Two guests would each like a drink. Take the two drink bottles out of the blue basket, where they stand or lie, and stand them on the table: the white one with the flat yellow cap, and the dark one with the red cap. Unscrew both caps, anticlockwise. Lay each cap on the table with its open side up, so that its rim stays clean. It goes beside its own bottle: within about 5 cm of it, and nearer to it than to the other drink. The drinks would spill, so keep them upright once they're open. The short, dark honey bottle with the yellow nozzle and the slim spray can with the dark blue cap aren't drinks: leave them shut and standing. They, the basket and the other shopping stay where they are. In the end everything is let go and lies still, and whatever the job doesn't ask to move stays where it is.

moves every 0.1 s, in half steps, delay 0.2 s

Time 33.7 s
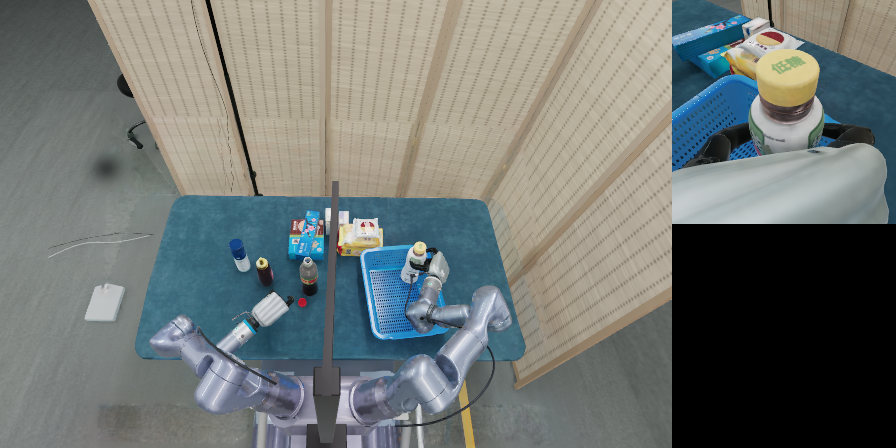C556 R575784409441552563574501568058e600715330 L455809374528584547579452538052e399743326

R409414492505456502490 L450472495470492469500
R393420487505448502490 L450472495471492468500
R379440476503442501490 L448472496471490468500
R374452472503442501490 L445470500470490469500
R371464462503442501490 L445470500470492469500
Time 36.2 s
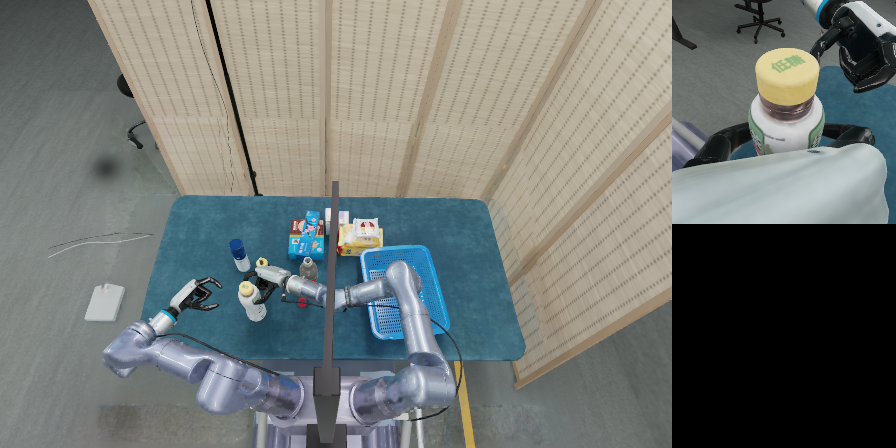C556 R432783369432551447438500578058e545722351 L409781368600501501499499600053e384723315

R466550500
R479536500
R489526501
R495514503
R497508504
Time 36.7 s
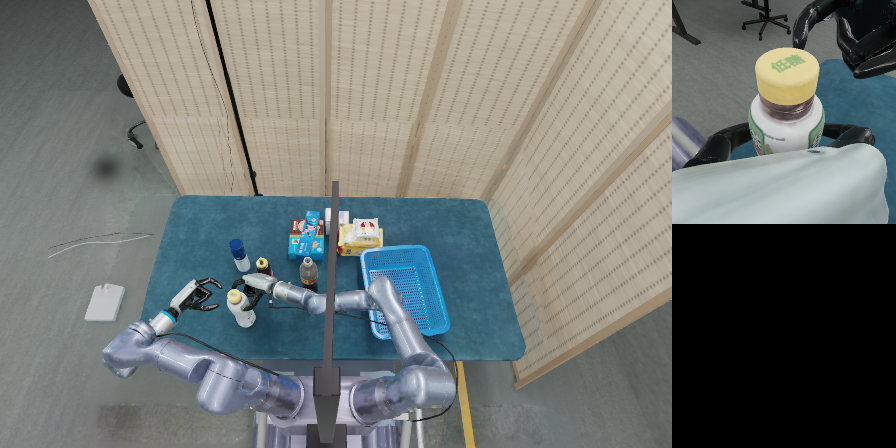C556 R425795368434551444435501576058e537735347 L410781367600500501499500600053e384723315

R496500502
R497498504
R496498502
R498496501
hold
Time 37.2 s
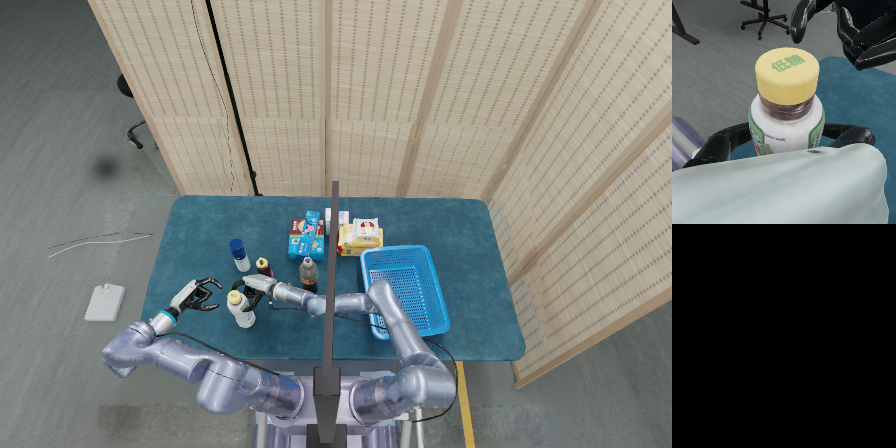C556 R425796369434550444436500577058e537738346 L410781368600500500500500600053e384723315

hold
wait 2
R498498501 L513500500
R499500503 L529500498
R499502503 L540500499
R500504500 L543500500
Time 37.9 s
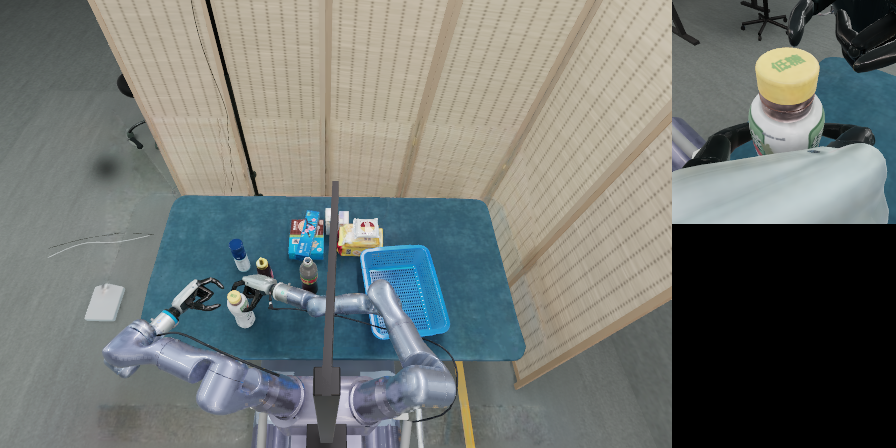C556 R424796369434550444436500577058e537738346 L413781367600500500500499600053e385722316

R502504499 L538500500
L531498499
L522500502
L515500503
L507500501498498501460
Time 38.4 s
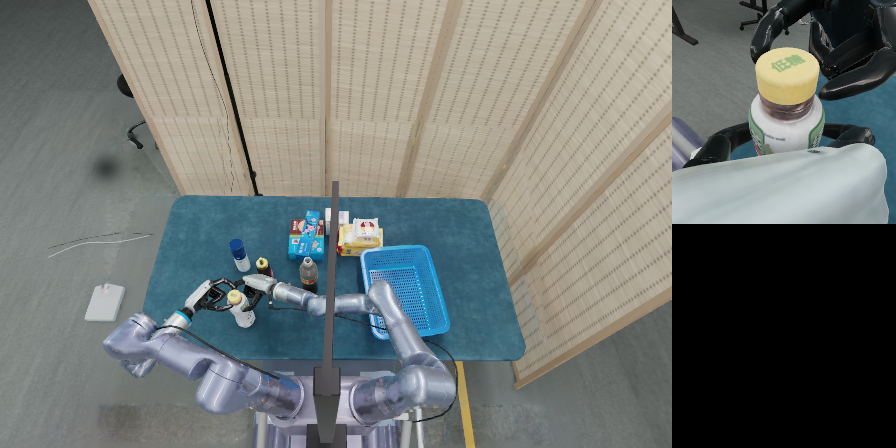C556 R424796369434550445436500577058e537738346 L422781367600499500500500600053e385719319

L502500499498498501460
L497500499499500503466
L497500499501500502467
L497500499500500500467
L497500499500500500467
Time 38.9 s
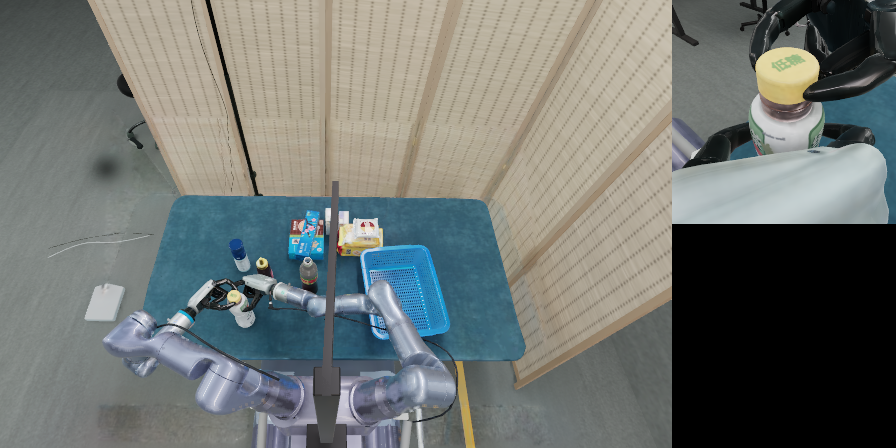C556 R424796369434550444436500577058e537738346 L423781367600500500500500600038e386718319

R500502500500504500490 L497500499500490500490
R500502500500510500490 L497500499500478500490
R502502499502518499490e473470505 L498500501499468498490
R503502501502524499490e467470502 L500500500499462498490
R503502501502524499490 L499500498499460498490
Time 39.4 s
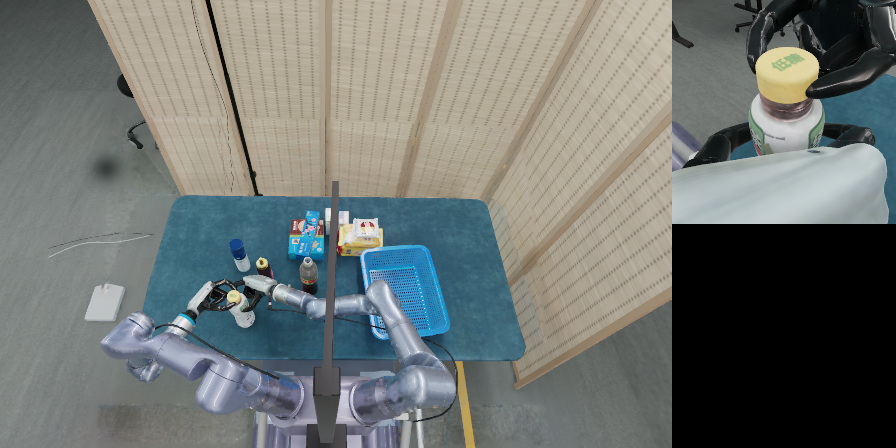C556 R424796369430549449441500581058e535737346 L423781367599501513487499599038e385718317

R503502501500524500490 L499500498498460496490
R503502501500524500490 L500500500498460496490
R503502501500524500490 L500500500498460496490
R503502501500526500490e462496484 L501500497498460496490
R503502501499526498490e457494482 L501500497500460496490
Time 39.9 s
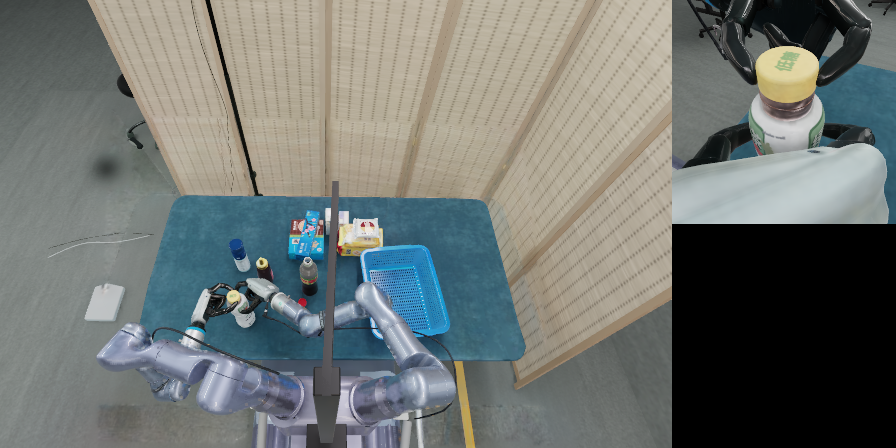C556 R424796368421550464458499591058e528735344 L423781367589502546454499589038e383723312

R503502501501524497490 L503498496500460496490
R505502502502526499490 L504496498500462496490
R504502503500522500490 L505494497499468494490
R505502504499518498490e465492480 L504494498500472496490e515558456
R505502504499512498490e476488488 L504498500500484496490e507534462
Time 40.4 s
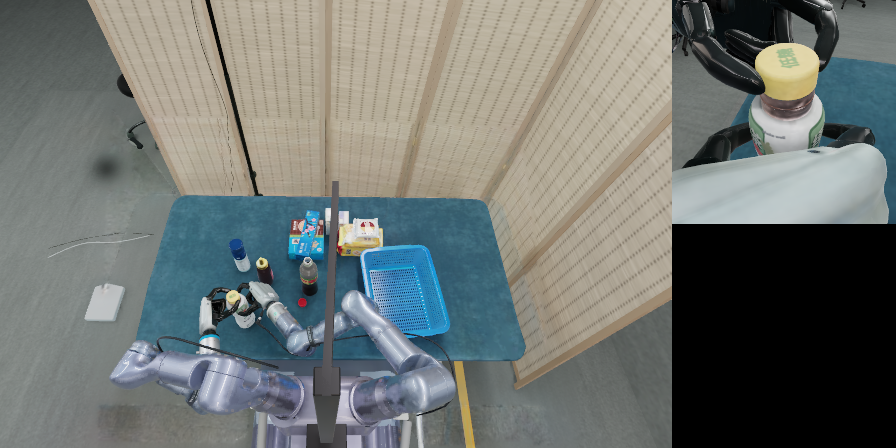C556 R424796367415550480477500597058e520735339 L422780367569501572428499569038e385736306

R505502504 L505500497499494494490
R506502506 L506502499
R506502506 L506502499
R506502506 L506502499
R506502506 L506502499
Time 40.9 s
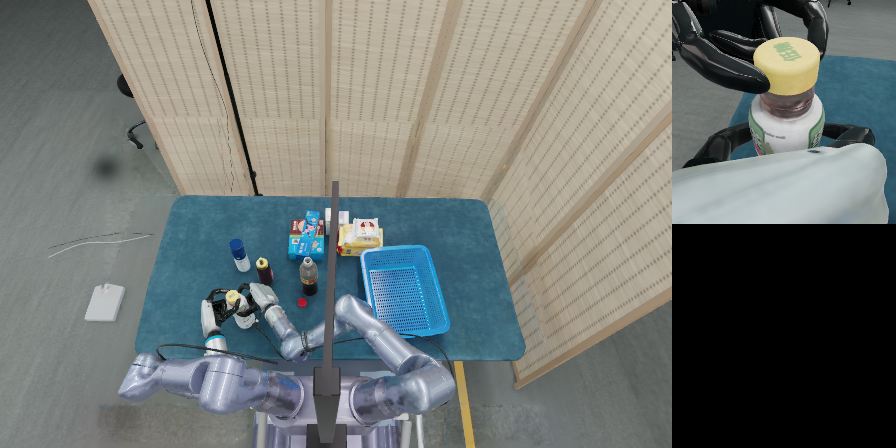C556 R424796367415550483481500598058e516735337 L422780367563501577423499563038e386741301

R506502506 L506502499
R506502506 L506502499
R506502506 L502484499
R506502506 L499464498
R506502506 L491468482505504509490e482474462
R506502506e487484498 L480482467509506520490e484478440
R505502504502502499536e485480497 L477500460510508531490
R501502502504498498536 L485506463514510538490
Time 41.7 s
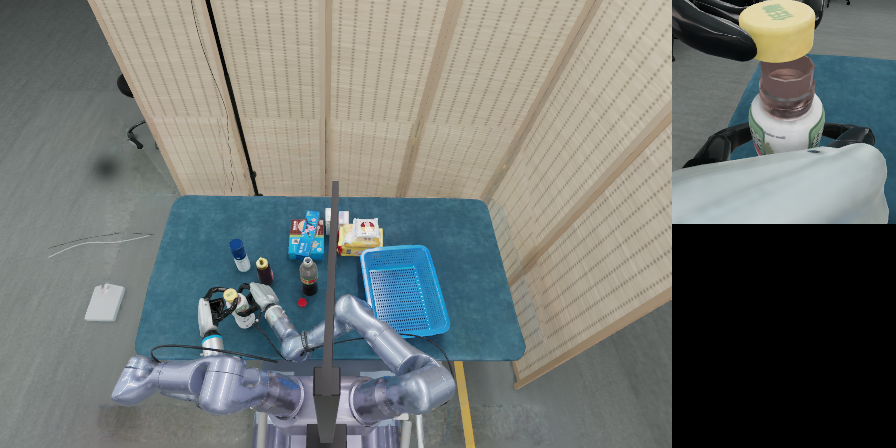C556 R424796368414549484482501598058e516734337 L420774364565503576424493565038e385738297

R501502502502498499527 L490514464517512545490
R500500496500500500506 L495520464517512550490e512520442
R522500499e502478508 L497524465517512552490e515524435
R545500503e516474521 L498528467518512551490
R565494515 L502530470519512553490
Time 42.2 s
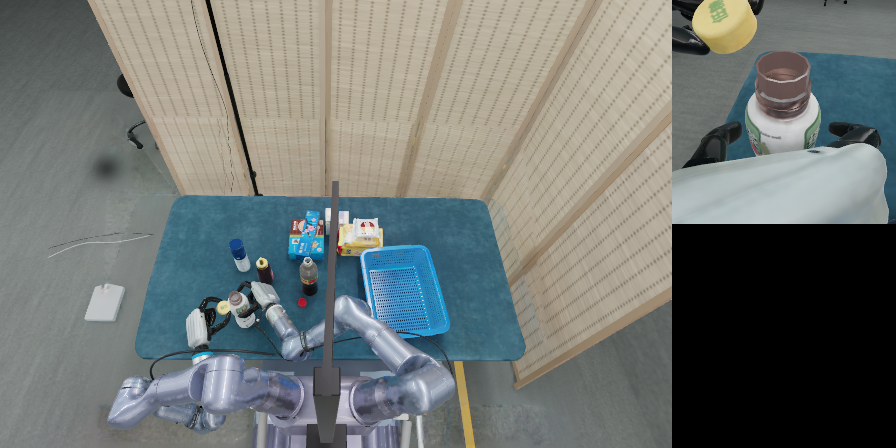C556 R426796368414549485482500598081e516732338 L417778355567521571442455568038e386741286

R572488516 L505530470518510554490
R560482515 L509534470517510552490e531534456
R550480512 L512538471515510553490e537534451
R532480508 L514546470512506557490
R522486507 L519546472514504556490
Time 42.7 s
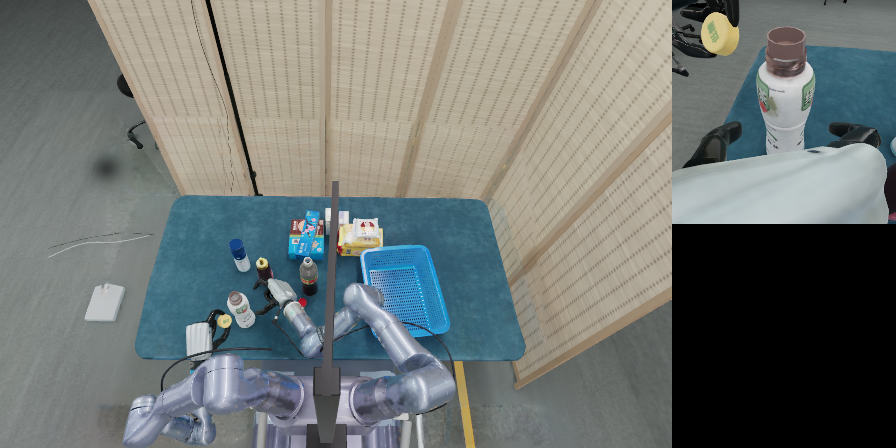C556 R441793371415550485482500598081e523726344 L418787347559542569479425563038e393749278

R508494502 L523546474513504554490
R503498501 L523548479509504554490e544536481
R502500499 L526548484507502555490e540530481
L526550489505500556490
L528548497504500554490
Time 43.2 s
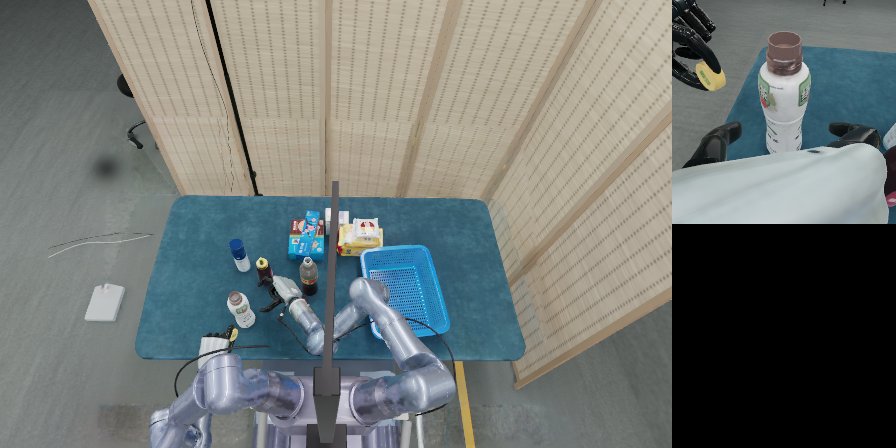C556 R443791371415550485482499598081e526724346 L423799341533560573523420556038e402758273

L525546500504500554490
L527542508501502554490
L525540514500502555490
L524538519500504555490
L523536522500504555490
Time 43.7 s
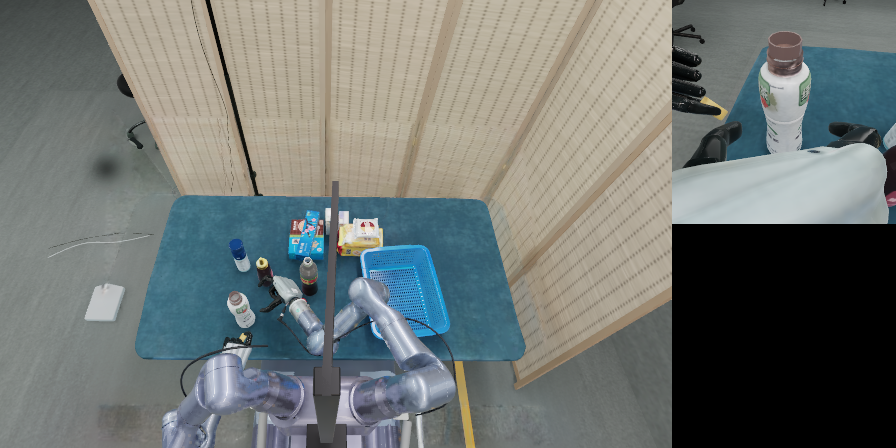C556 R443791371415550485482499598081e526724346 L428809342498566576560440553038e405761274

L520536525499504553490
L519536526498504551490
Re495490498 L514534526498502547490e491494500
Re493490499 L513532525498502542490e496496500
L508532523499502537490
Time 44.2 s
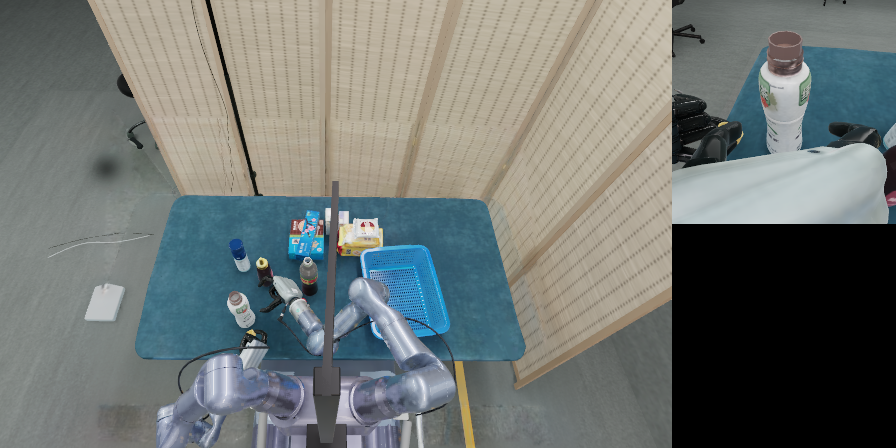C556 R443791371415550485483500598081e526724346 L432818349470557576582475552038e403760276

L507532521499502532490
L508532519500502525490
L508534514499502519490
L505528509499500512490
L503522505
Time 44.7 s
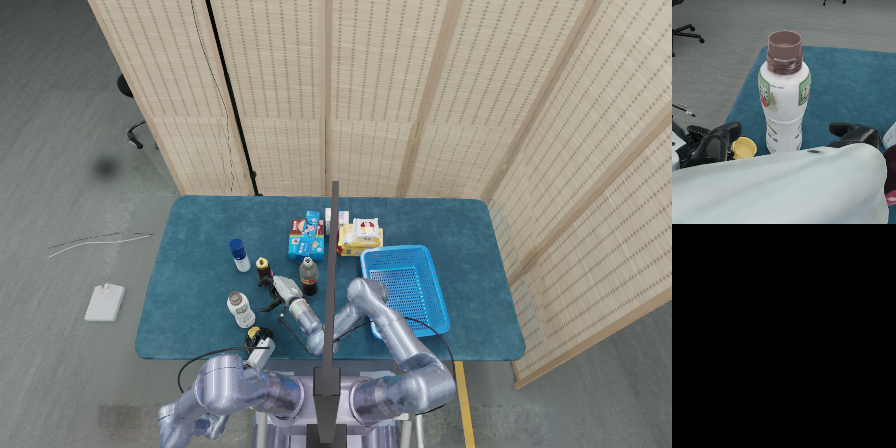C556 R443791371415550485482499598081e525723346 L434826353456547576586498551038e404761278

L502510504
hold
hold
hold
R511494499 L501500502500500500523
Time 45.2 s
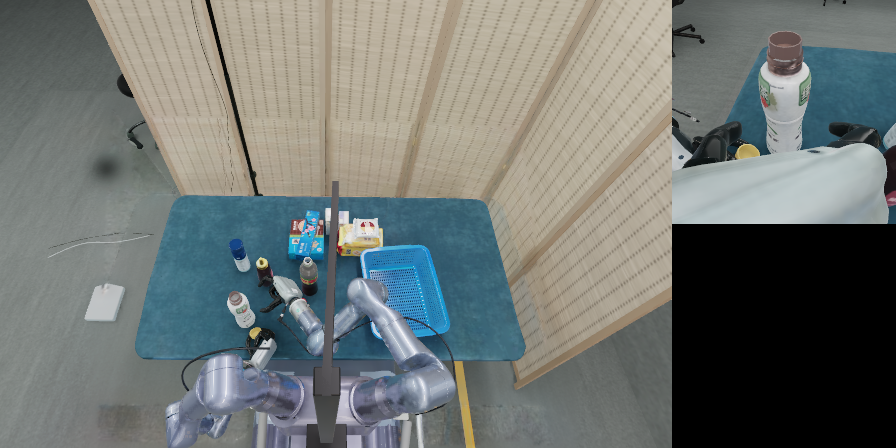C556 R443791371415550485482499598081e526722346 L434828354455547576586500551038e406764279

R523486497 L501500502500500500523
R535478497 L501500502500500500519
R541474496 L500500500500500500506
R544474497 L503478494
R542474498 L508454489
R535478497 L509442479
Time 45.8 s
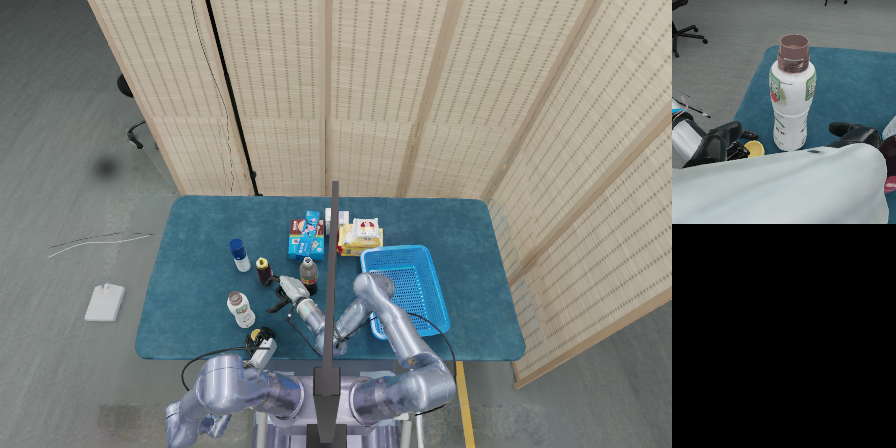C556 R451787369415550485482500598081e530718348 L434827354455546576586500551048e405762277

R530480497 L512440471
R526484498 L512450471
R521486500 L512462476
R513490500 L507476483
R510494502 L506486486
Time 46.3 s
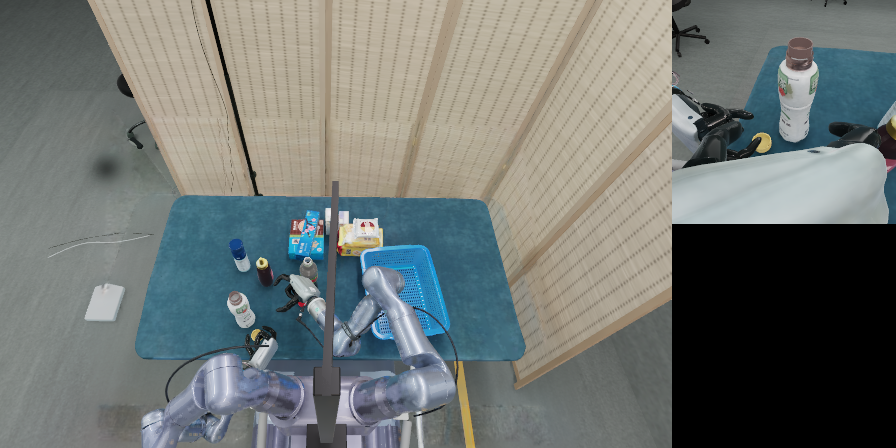C556 R458782368415550485482500598081e535715350 L437813349455546576586500551048e397753271

R505496502 L502496492
R504498503 L502500495
hold
hold
hold
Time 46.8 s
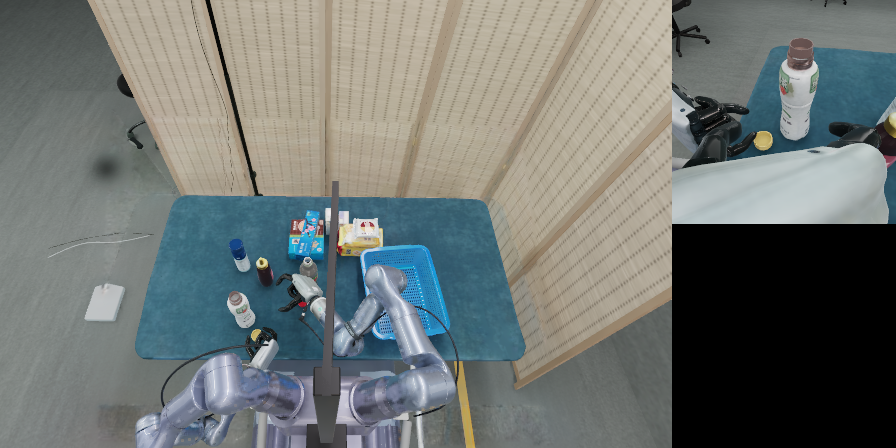C556 R460782368415550485482500598081e536714350 L438811347455546576586500551048e396751269

hold
hold
hold
hold
hold
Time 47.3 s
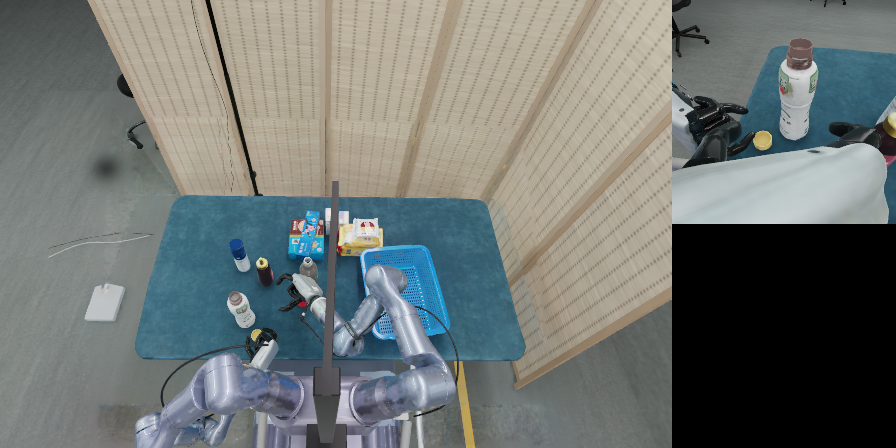C556 R460782369415550485482499598081e536714350 L438811347455547576586500551048e396751269

hold
hold
hold
hold
hold
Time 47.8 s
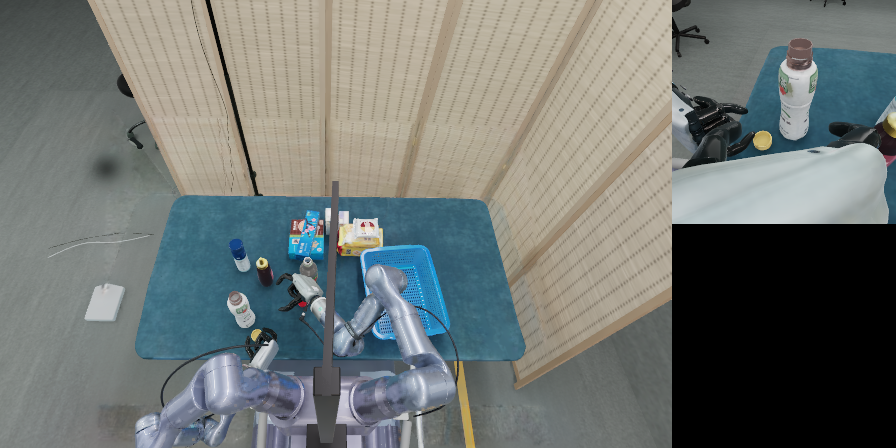C556 R460782369415550485482499598081e536714350 L438811347455547576586500551048e396750269

done
